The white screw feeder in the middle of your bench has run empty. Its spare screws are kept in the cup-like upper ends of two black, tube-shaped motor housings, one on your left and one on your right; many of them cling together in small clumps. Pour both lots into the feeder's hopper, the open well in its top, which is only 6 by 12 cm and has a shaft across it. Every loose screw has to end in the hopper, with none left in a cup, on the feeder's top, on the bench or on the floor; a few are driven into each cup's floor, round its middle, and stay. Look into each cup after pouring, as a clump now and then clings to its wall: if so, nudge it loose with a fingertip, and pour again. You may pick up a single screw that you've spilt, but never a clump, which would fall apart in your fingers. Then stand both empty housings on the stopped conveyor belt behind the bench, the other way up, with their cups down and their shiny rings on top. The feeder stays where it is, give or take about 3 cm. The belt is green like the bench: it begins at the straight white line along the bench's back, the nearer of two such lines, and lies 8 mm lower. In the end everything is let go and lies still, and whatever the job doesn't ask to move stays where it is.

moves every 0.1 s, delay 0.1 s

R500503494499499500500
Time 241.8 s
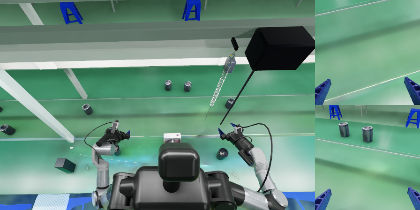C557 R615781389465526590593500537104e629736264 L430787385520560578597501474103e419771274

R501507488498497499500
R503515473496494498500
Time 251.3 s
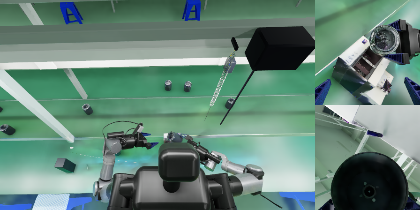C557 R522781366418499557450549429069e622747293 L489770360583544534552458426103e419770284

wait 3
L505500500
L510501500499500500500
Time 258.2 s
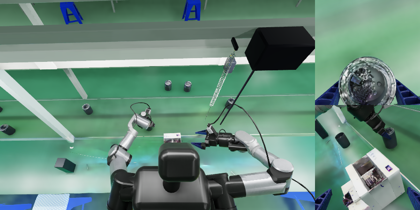C557 R553770361412538528541534584102e633705289 L474821412513590543596500472069e438755326

hold
L500500500500500500535
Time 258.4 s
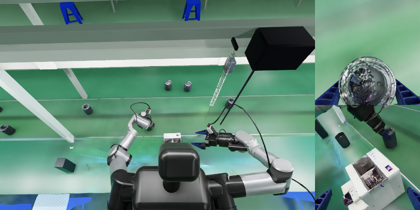C557 R553770361412538528541534585102e633705289 L474821412513590543596500472069e438755326

L500500500500500500535
L500500500500500500526
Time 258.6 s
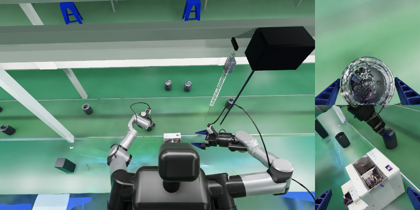C557 R553771361412538528541534585102e633705289 L474821412513589543596500472086e438755326

L500500500500500500507
hold
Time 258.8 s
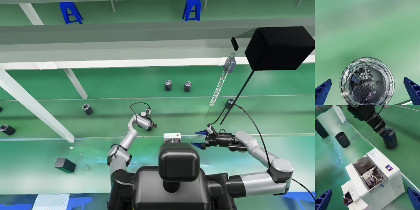C557 R553771361412538528541534585102e633705289 L474821412513589543596500472102e438755326

hold
L500494499
L499488498
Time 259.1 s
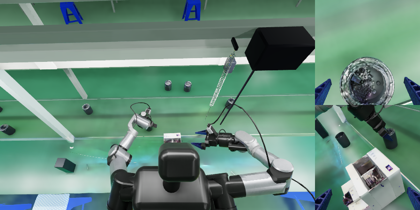C557 R553771360412538528541534585102e633705289 L474821412513589543596500471102e438755326

L496475495
L494464491
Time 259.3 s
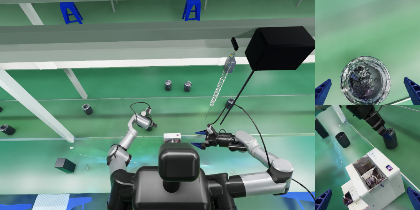C557 R553771360412538528541534585102e633705289 L474818411513590543596500471102e437755326

L487461484503496500500
L480464477505492500500
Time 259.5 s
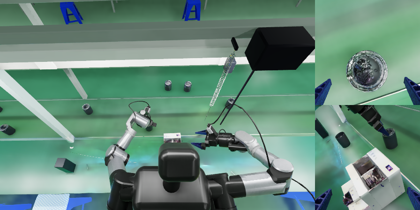C557 R553771360412538528541534585102e633705289 L472810409512589543596500473102e433754325

L471478467506489501500
L465486462508486501500
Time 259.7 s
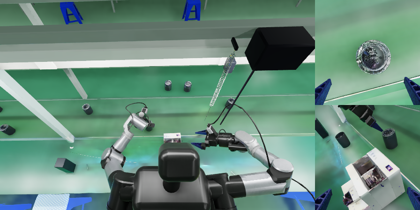C557 R553771360412538528541534585102e633705289 L468803403508587548598502480102e427756320

L460495456509485501500
L459496456510484501500
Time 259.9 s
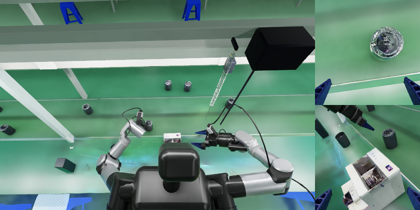C557 R553771361412538528541534585102e633705289 L460801395502584554600503492102e421759311

L459500454509484501500
L459502454509484501500
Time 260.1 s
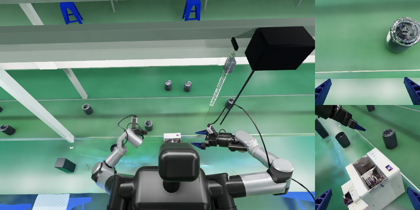C557 R553771361412538528541534585102e633705289 L451800386494580560600505504102e415762300

L459507453509484501500
L460510454509484501500
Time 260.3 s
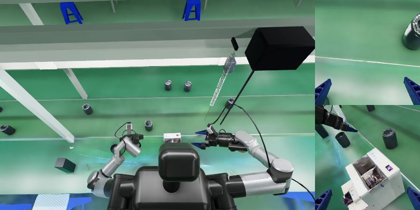C557 R553771361412538528541534585102e633705289 L443801376485575564598505517102e411764288

L460513454508484500500
L460514453507484500500
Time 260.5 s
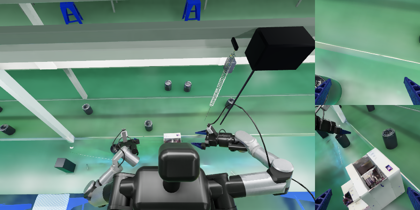C557 R553771361412538528541534585102e633705289 L434803367476570568595503530102e410764273

L463513458506486501500
L470512464506488501500
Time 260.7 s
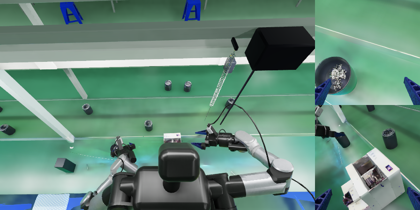C557 R553771361412538528541534585102e633705289 L426805358468565569591502540102e410762260

L479509475504491500500
L488508483501495500500
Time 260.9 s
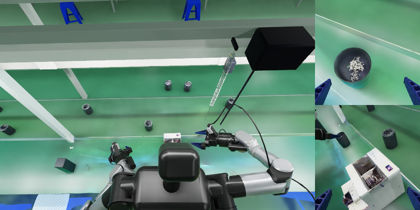C557 R553771361412538528541534585102e633705289 L421807352462562569588500548102e411760251

L493503493
L497502497
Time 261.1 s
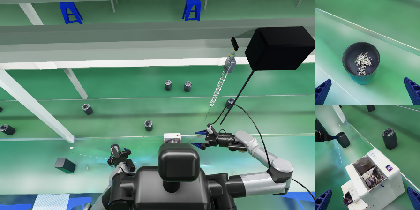C557 R553771361412538528541534585102e633705289 L419808349460561568587500550102e412759247

hold
hold
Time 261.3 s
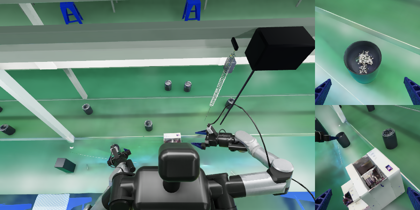C557 R553771361412538528541534585102e633705289 L419808349460561568586500550102e412759247

L497504502
L496508505
L492517511
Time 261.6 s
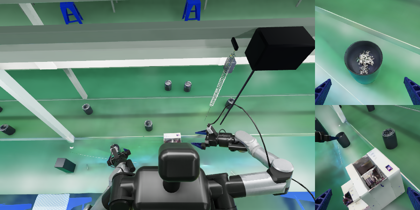C557 R553771361412538528541534585102e633705289 L418809349460561568586501550102e412759247

L488525516
L484529517
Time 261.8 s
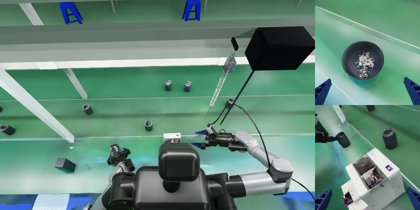C557 R553771361412538528541534585102e633705289 L416813352460561568587500550102e412760249

L485530518
L488525515500499500486
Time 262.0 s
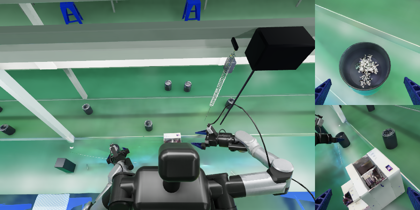C557 R553771361412538528541534585102e633705289 L413819355460561568587500550102e412761251

L492519511500499500486
L495511507500499500492
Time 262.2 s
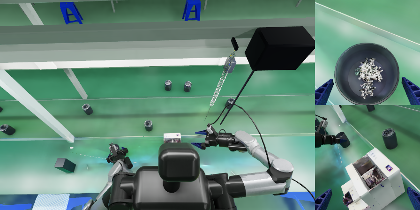C557 R553771361412538528541534585102e633705289 L411824358460561568586500551093e413762253

L498506505
L500502503500500499460
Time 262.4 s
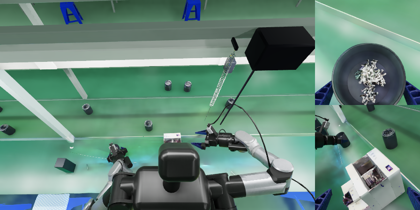C557 R553771361412538528541534585102e633705289 L410826359459562568586500551089e414763254

L501500502500501500460
L499499501500500500472
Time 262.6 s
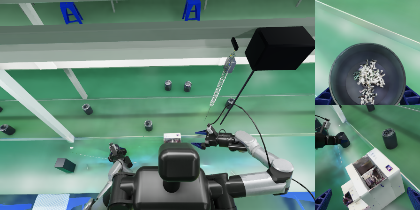C557 R553771361412538528541534585102e633705289 L410827359460562568586500551071e414764255

L499499501500500500478
L499499501501500500478
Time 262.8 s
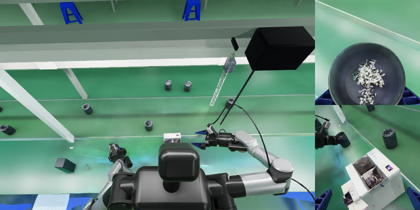C557 R553771361412538528541534585102e633705289 L410827359460562567586500551069e414764255

L499499501501500501478
hold
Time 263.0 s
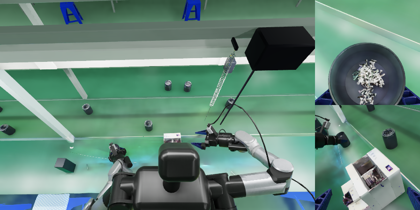C557 R553771361412538528541534585102e633705289 L410827360460561568586500551069e414763255

hold
hold
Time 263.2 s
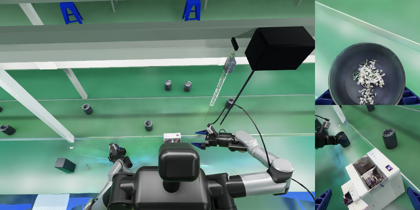C557 R553771361412538528541534585102e633705289 L410827359460561568586500551069e414764255

hold
L501496500
L500491500
L507482501500502497490
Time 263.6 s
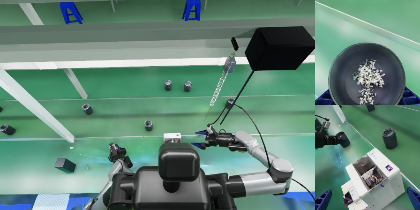C557 R553771361412538528541534585102e633705289 L410826359460561568586500551069e413763255

L514475501499504495490
L529469503499507491490
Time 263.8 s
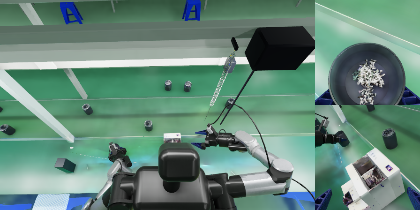C557 R553771361412538528541534585102e633705289 L413822359463563568587498550069e412762255

L540467504499509487490
L548467505499511484490
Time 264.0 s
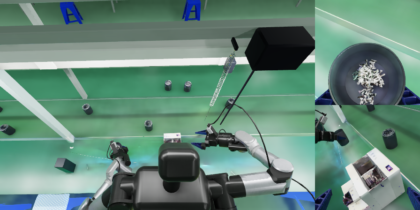C557 R553771361412538528541534585102e633705289 L420817360472567569589491545069e409759255

L552468505499513483490
L553468506499513483490
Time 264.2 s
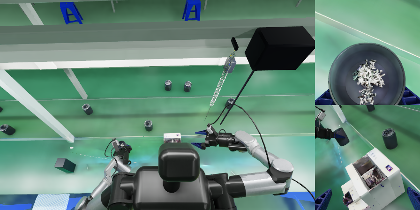C557 R553771361412538528541534585102e633705289 L431811360487571569591480537069e405757257

L553468506499513483490
L554468506499513483490
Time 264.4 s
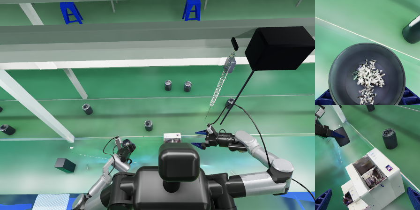C557 R553771361412538528541534585102e633705289 L442805361504573568590468529069e402754260

L554469506499512483490
L553468506499512483490
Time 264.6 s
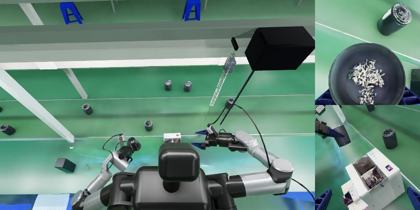C557 R553771361412538528541534585102e633705289 L454799362520573566588457522069e401753265

L553468506499513483490
L552470506499513483490
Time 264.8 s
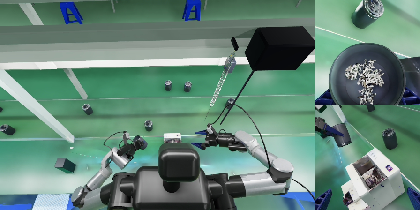C557 R553771361412538528541534585102e633705289 L466793362535570562583446514069e400753270

L553471506499512482490
L555476503497509483490
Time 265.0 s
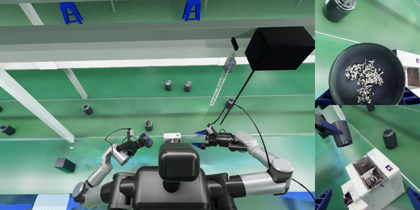C557 R553771361412538528541534585102e633705289 L477787363550565557576435507069e401754276

L555481500495508484490
L557490494492505486490
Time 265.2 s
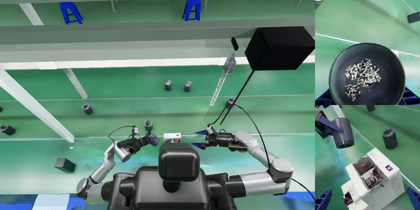C557 R553771361412538528541534585102e633705289 L489783364561560552568427504069e404757282

L558497493490502488490
L560502488488501489490
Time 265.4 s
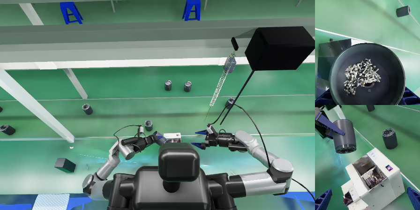C557 R553771361412538528541534585102e633705289 L501781363568556547560420508069e409762287

L559505488487499490490
L553505488489500491490
